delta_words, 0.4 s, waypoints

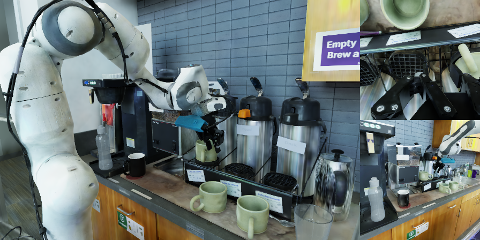R 129 294 906, 27 94 22, -63 0 77, 41. Camera 498, 0 19 98, 100 2 0

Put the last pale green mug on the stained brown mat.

R left 17 up 54 away 72 cw 21 tipright 1 open 1
